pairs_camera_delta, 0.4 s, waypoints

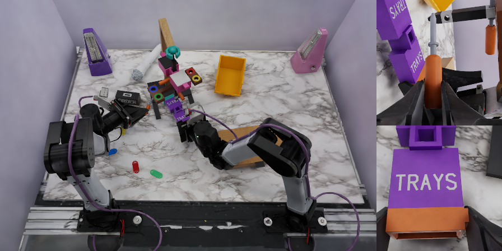R -7 -10 1039, -45 -61 65, 88 -42 21, 55. L -161 -53 979, 68 -55 48, 26 -43 -87, 12. Camera 936, 1 -50 -87

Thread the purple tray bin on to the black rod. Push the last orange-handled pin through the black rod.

R: position x=-6 y=-19 z=-3 rotation rx=+1.7 ry=-4.2 rz=-1.0 grip=-12 | L: position x=+0 y=+0 z=+0 grip=-12
